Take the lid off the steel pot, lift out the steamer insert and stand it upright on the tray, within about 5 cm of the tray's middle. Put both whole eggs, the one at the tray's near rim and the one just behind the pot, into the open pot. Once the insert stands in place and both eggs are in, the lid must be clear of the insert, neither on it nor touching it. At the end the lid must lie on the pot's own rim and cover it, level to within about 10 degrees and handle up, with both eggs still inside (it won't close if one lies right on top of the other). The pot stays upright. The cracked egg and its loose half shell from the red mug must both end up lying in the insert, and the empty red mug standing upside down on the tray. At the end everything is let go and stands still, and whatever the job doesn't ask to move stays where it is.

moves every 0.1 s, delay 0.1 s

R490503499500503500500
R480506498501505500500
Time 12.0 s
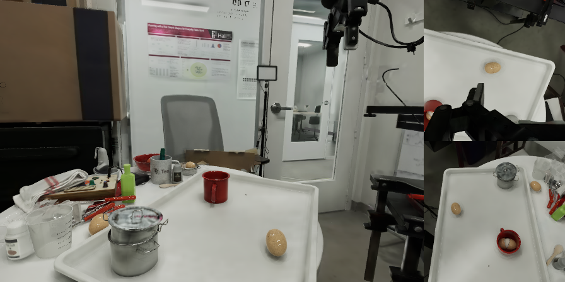C511 R560483366499598482483482403087e658382318

R467513496501508499500
R457518493500510499500
R451521492500512498500
R449523493500512498500
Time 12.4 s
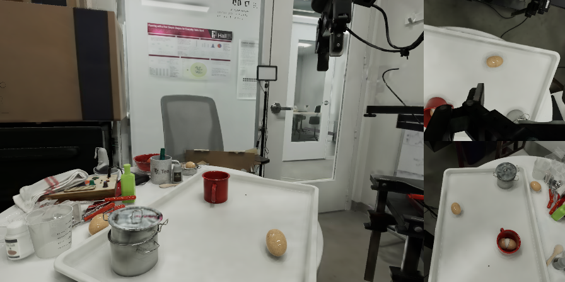C511 R552486365497599484476484404087e653380320

R449524494500513498500
R449524494499513498500
R449524494499513498500
R449524494499513498500
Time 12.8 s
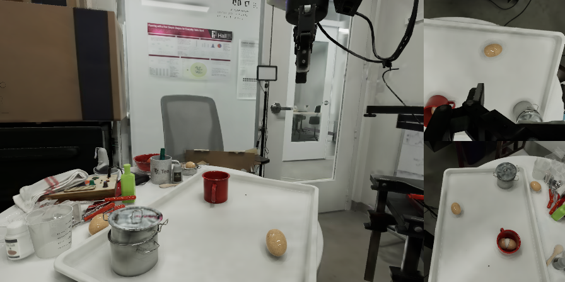C511 R539493364496599486465485407087e639376325

R448525494500513498500
R448525494500513498500
R449526494499513499500
R449526493499513499500
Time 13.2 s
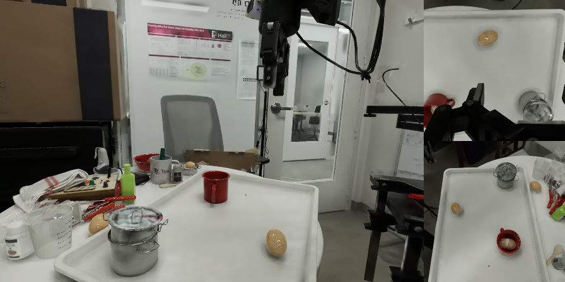C511 R525501362496599487453487413087e622376330

R449527494499513499500
R449527493499513499500
R449527493499513499500
R462520494499510499500
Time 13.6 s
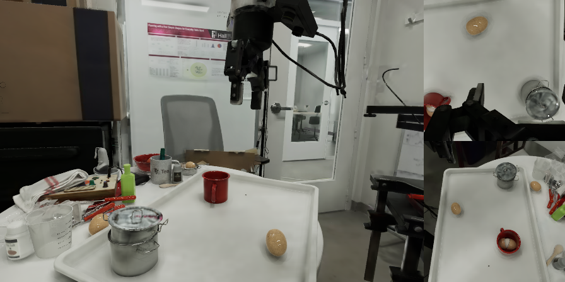C511 R513507361495599488444488418087e610378333

R462520494499510500500
R460521494499511500500
R455523493499512500500
R452527492499513500500
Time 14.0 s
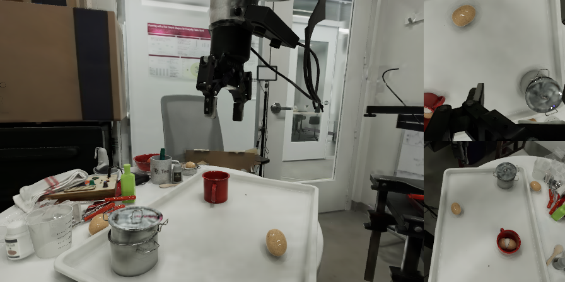C511 R502514361494599490435488425087e597382335

R450529492499513500500
R449531492499513499500
R449531493499513499500
R449531493499513500500
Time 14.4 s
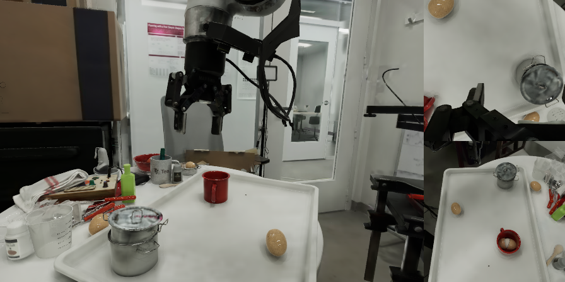C511 R491520359494599491428489432087e587387336

R450531493499513500500
R452530494499513500500
R456528494500512500500
R461525496500511500500
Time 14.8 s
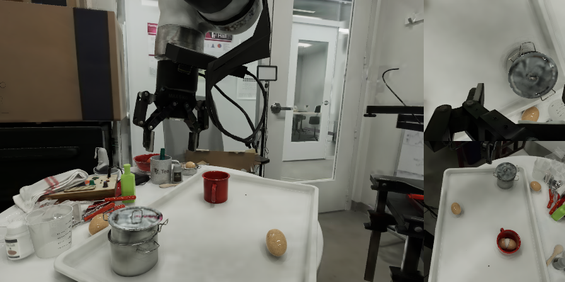C511 R478528357493599491420489441087e576395337

R468522497500509500500
R473518498500508500500
R481512499500506500500
R484510499499505500500
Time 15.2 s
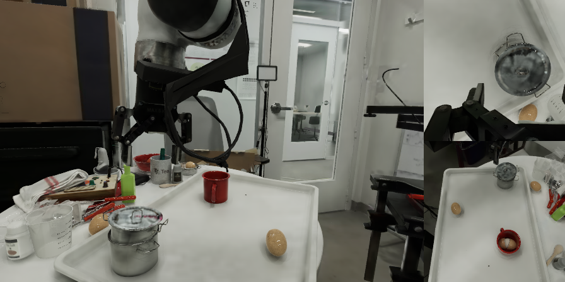C511 R470535356492599493416489447087e568401337

R487509499499505500500
R488509499499504500500
R489510499500504500500
R490510498500504499500
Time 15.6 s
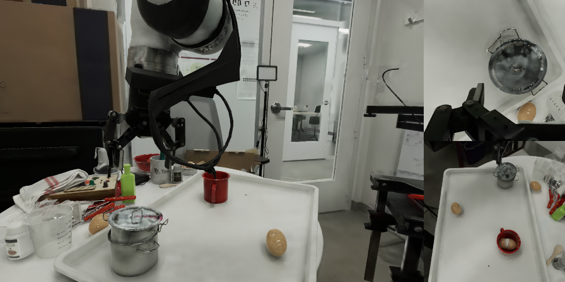C511 R467536357491599492415489449087e566404337

R490510498500504499500
R491509498500504500500
R493507498500503500500
R495505499
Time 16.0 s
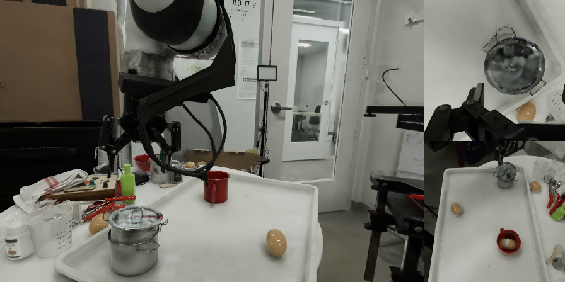C511 R465538356491599493413489451087e564406336

R497503499
R497502499
R498502499
R498502499
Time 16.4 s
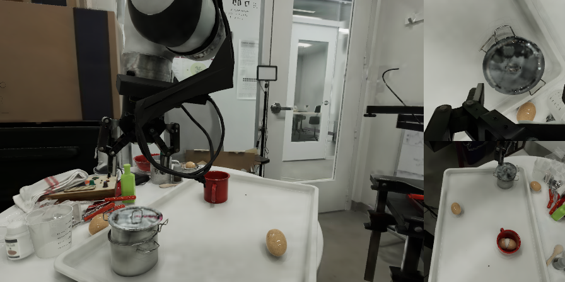C511 R464539356491599493413489452087e564407336

R499502499
hold
hold
hold
